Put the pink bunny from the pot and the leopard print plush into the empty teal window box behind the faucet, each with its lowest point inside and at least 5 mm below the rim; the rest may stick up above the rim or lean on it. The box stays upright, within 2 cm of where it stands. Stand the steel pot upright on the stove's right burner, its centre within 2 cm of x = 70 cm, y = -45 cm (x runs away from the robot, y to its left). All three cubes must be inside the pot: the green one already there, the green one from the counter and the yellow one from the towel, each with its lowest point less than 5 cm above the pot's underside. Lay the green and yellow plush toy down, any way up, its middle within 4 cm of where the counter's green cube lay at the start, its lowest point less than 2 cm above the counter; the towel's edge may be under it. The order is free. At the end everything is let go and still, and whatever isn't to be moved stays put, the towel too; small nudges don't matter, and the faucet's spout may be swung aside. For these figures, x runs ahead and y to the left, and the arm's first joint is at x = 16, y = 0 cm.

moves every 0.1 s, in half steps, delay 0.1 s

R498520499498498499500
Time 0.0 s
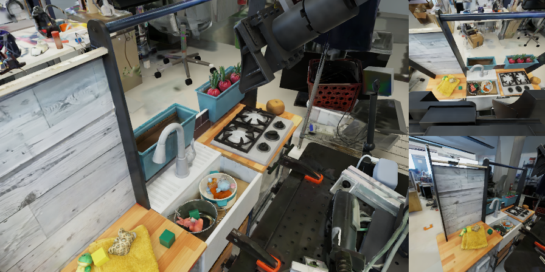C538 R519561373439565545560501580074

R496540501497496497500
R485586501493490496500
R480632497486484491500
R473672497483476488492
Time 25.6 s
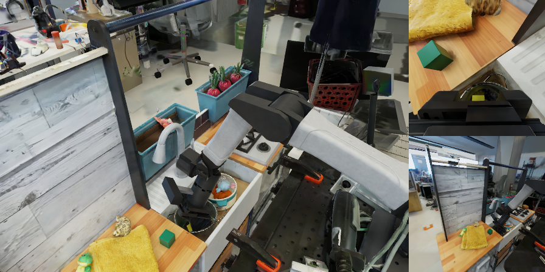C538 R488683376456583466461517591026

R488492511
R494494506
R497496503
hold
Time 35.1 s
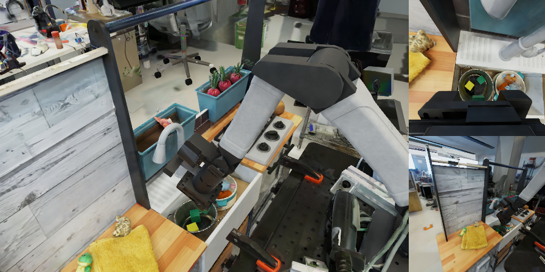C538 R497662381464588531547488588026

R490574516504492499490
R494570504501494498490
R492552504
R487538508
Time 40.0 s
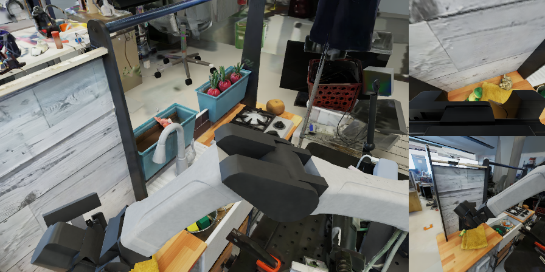C538 R432645333443557559576508565053

R505504497
R504504499
R503504499
hold
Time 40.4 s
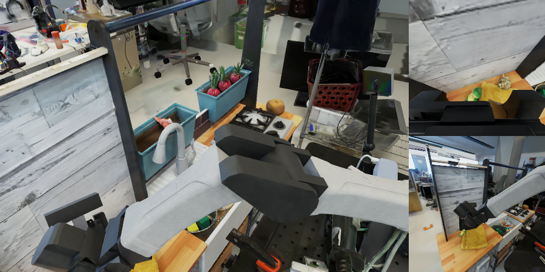C538 R433645334445557561577508563053

R499500496
R499498496
R499498496
R499498496
hold
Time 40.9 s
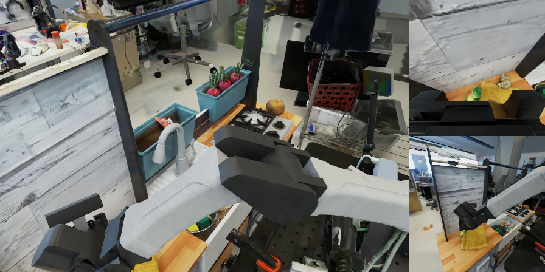C538 R433646334445557561578508563053

hold
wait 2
R494510506
R487522513
R479544525
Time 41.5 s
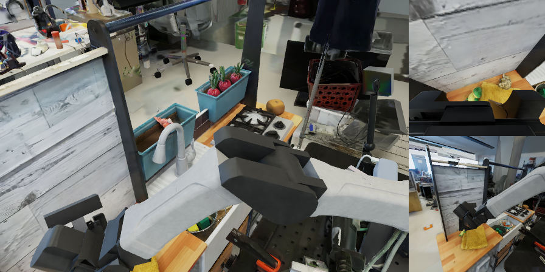C538 R431646334444556561577509563053

R478564533
R486568535
R492560537500498494500
R492540531
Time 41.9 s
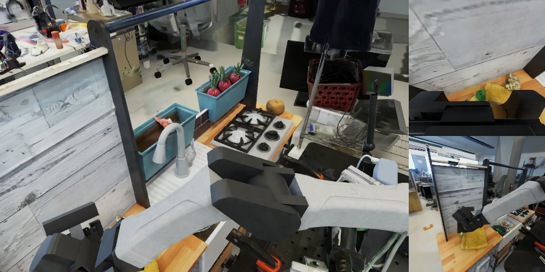C538 R428655337445556561578509562053

R488524521
R489514515
R492512512
R497512514
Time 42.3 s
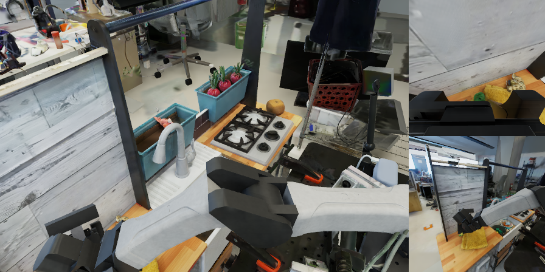C538 R426657338444556561578509562053

R504514514
R506514515
R504512512
R504512512
R504512512
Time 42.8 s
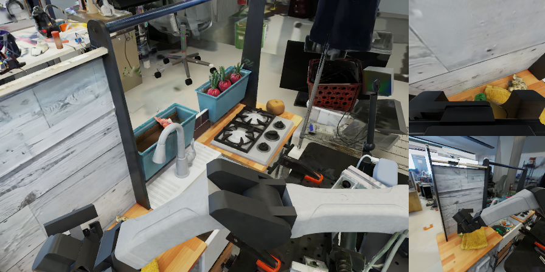C538 R426658338444556561577509563053

R504510512
R504506508
hold
R501502496
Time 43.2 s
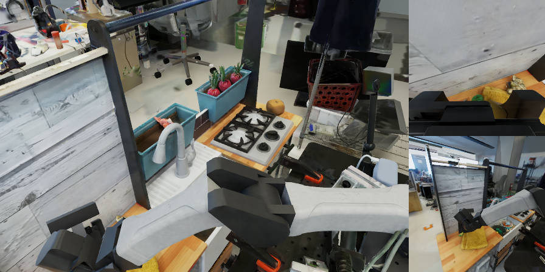C538 R426659340445557561577508563053

R499502496
R501502496
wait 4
R502502501500500500460
R502502501500500500460
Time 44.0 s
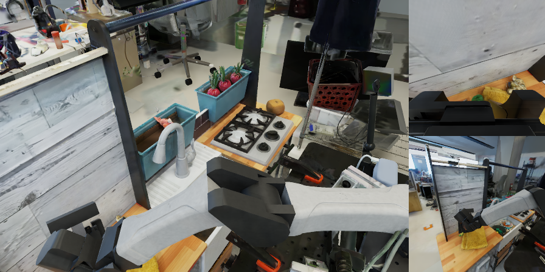C538 R426659340444557560577508563038

R503504499501500498462
R503502499501500498480
R502502501501500498481
R502502501501502498481
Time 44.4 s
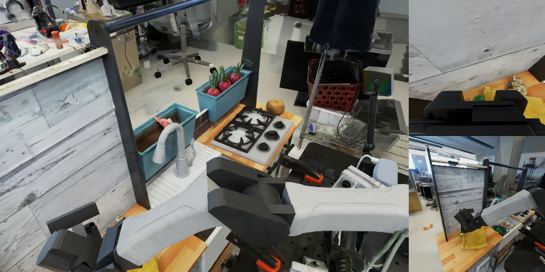C538 R426659340444557560577509563019

R487452500500500506490
R472402501499500515490
R480398502501502511490
R485394499499500508490
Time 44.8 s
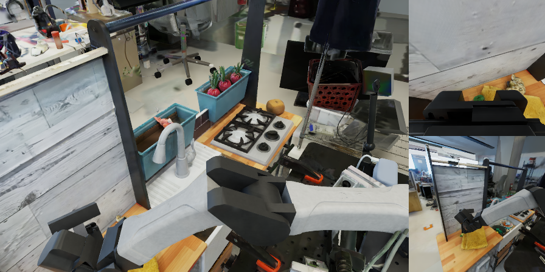C538 R428659340445558561577507563019

R492418499500500506490
R496444501501500504490
R492452499
R487446500500500506490
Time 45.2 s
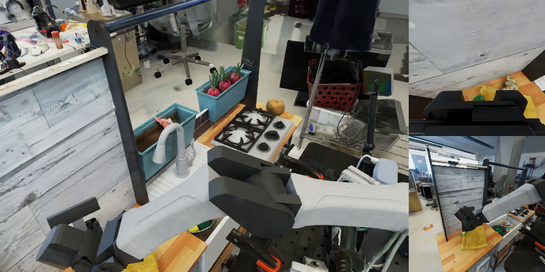C538 R430657340447559561577505563019

R481438500499500508490
R481438500501500511490
R479436499501500511490
R477434499501500511490
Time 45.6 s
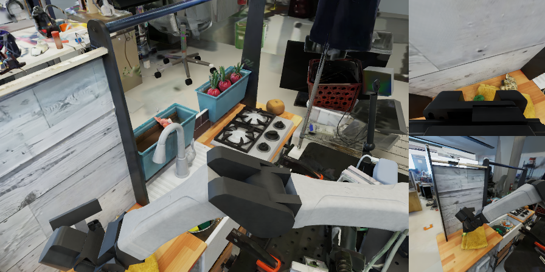C538 R431658340448560561577504563019

R475430500500502513490
R472430501500502513490
R475434500500502513490
R478448501501500511490
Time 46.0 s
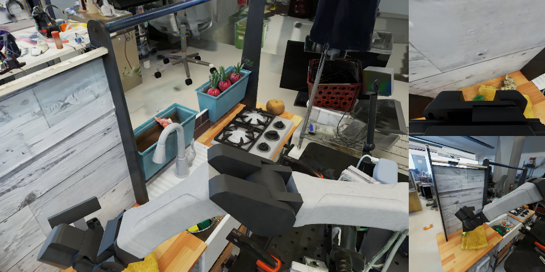C538 R429653340446559561577506563019

R489470502500500506490
R497494501
R504512499
R506518500
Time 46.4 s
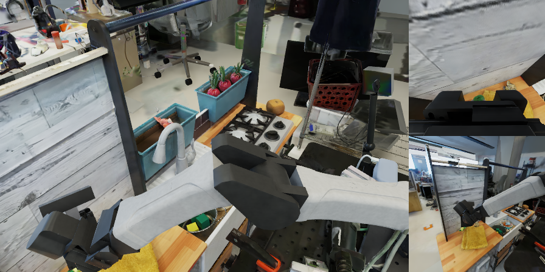C538 R427647340444557560577509563019

R506516500
R506516500
R504514499
R504512501
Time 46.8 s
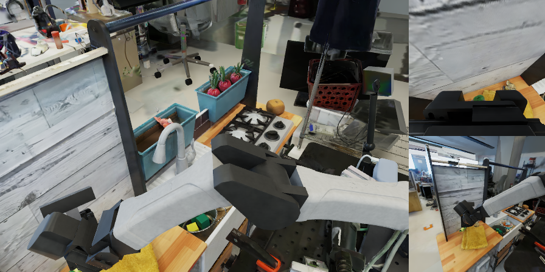C538 R427648340444557560577508563019

R504512501
R504512501
R504512499
R504512499
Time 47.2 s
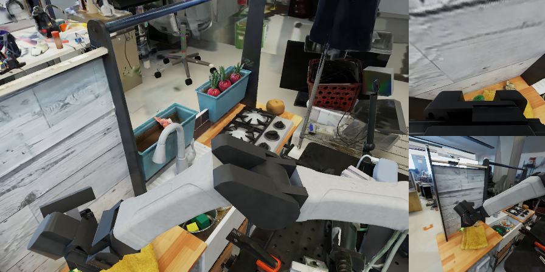C538 R427647340444557560577509563019

R512502502501504498490
R520492505500506500490
R540482512500512500490
R547452516499516504490
R552416522500524513490
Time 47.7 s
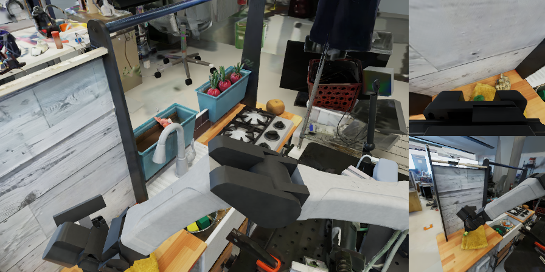C538 R437655341451561562579501561019

R555398525501528517490
R574402536502536518490
R591414544501542517490
R606436555501548517490
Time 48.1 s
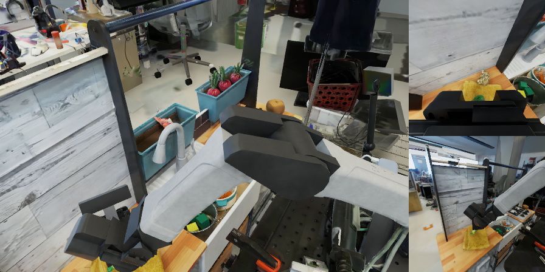C538 R453646344460561569587501550019

R612450563502554518490
R605472565503554516490
R591486561502552518490
R559506550502542518490
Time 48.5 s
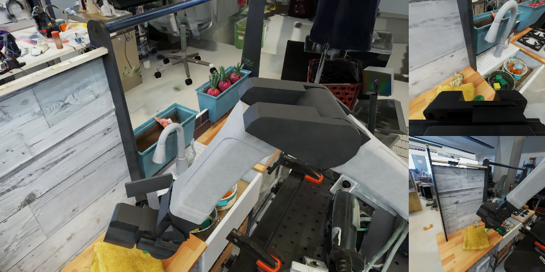C538 R474647352478560577596500527019

R535518539502534518490
R506526527503522516490
R497544516502512511490
R496554511501508504490
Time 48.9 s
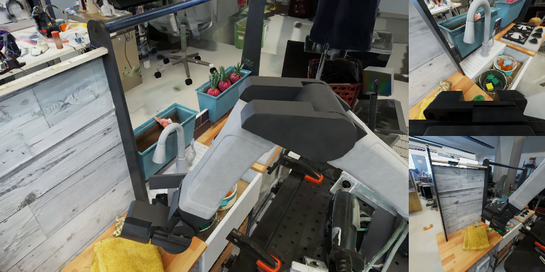C538 R477650357483557580599508515019

R497550509
R486528510501504504490
R477512511502504507490
R477500511502504507490
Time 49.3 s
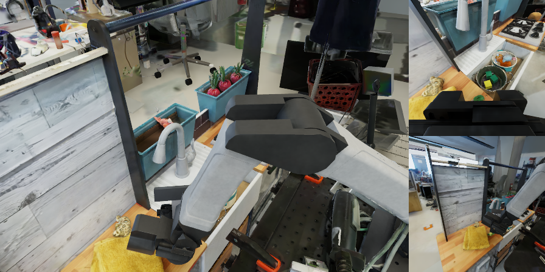C538 R479658357485558580599505514019

R480498510502504507490
R486498510503504505490
R486500510503504505490
R486500510503504505490
R486500510501504504490
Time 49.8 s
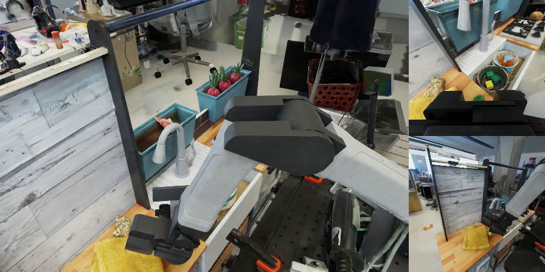C538 R478658357485558580599506514019

R491498508
R496498505
hold
hold
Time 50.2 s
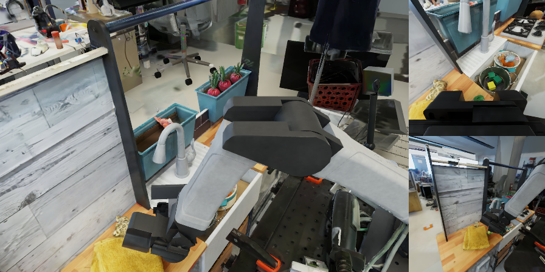C538 R476657358485557581599508513019

hold
R502502501500500500534
R500500500500500500534
R500500500500500500529
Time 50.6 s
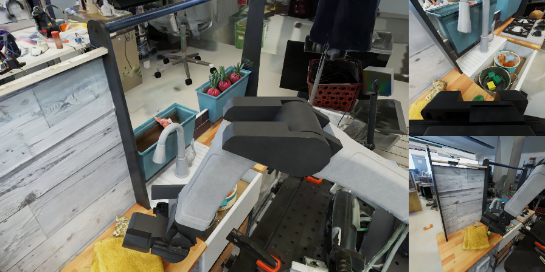C538 R476657358485557581599508512044

R500500500500500500508
hold
hold
hold
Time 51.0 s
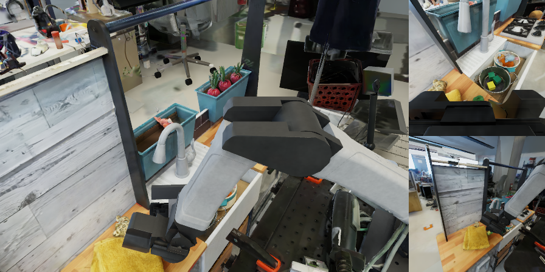C538 R476657358485557581599508512052

hold
R484460497500500506500
R471418492502500513500
R478400484502498513500
R482380477502498513500
R477388473505496510500
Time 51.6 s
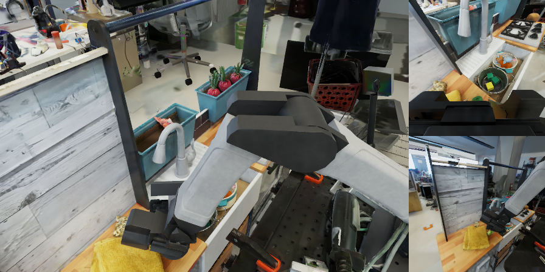C538 R477650358486557581599507511052

R469412468508494509500
R453456465513490500500
R434478465516488495500
R412488472518488496500
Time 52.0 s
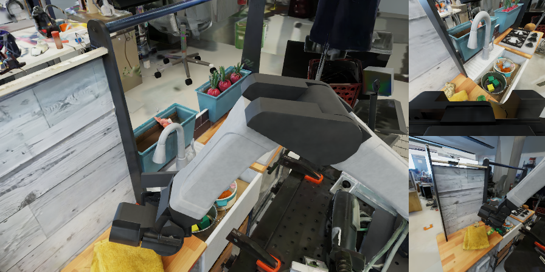C538 R470641354483553583599508515052

R418506474520488490500
R426514481518488489505
R427512486516488491505
R439512494513490492500
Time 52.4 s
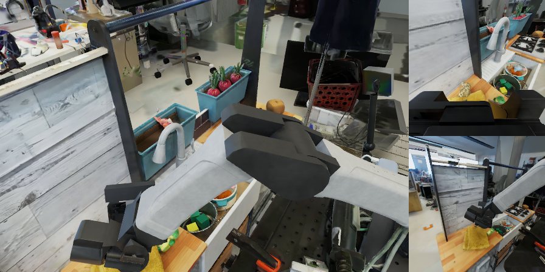C538 R456644351481546587598504520057

R446512498511492493500
R463516504507492492500
R470520507505494491500
R480518508505494491500
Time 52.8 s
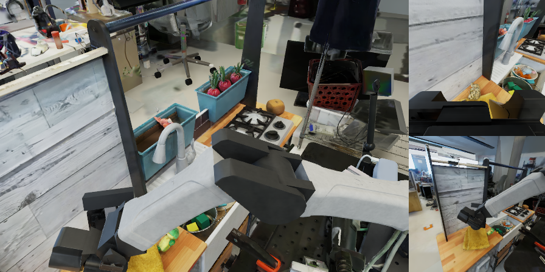C538 R447646352479543588597502522057

R484516509503496492500
R490510511502496494500
R494506511
R497504508
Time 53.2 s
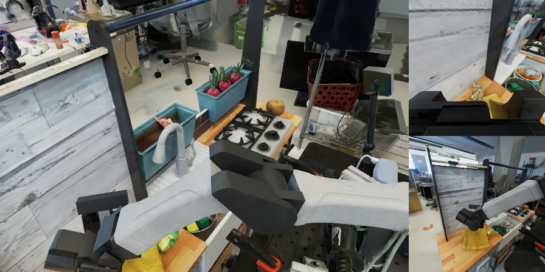C538 R445648353479542588597501523057

R497502501
R496504499
R497504497
R497504497
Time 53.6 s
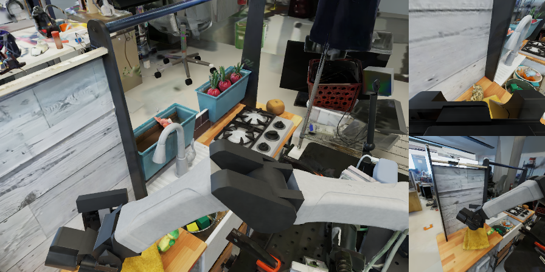C538 R445648354479542588597500524057

R499502497
R497502497
hold
hold
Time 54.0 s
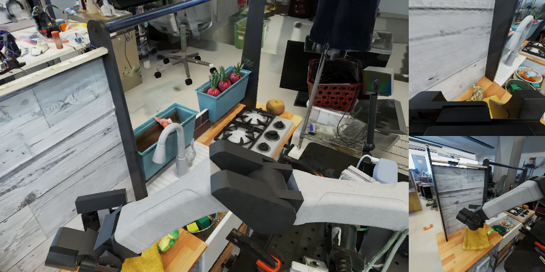C538 R445649354478542588597499524057

hold
hold
R497510508500500500505
R497522516500500500505
R495538532501500498507
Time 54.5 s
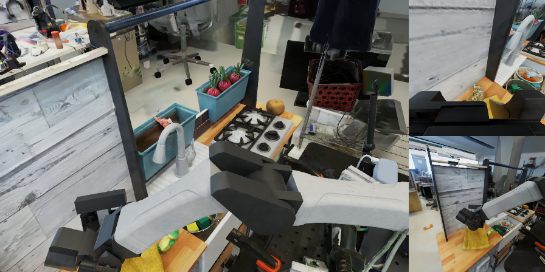C538 R444650354477541588597500525062

R497550547
R500550551
R500544544
R496528530
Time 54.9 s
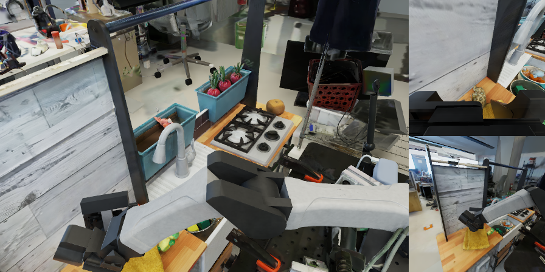C538 R444658362479541589597499524065

R493518521
R492508512
R494504511
R497502509
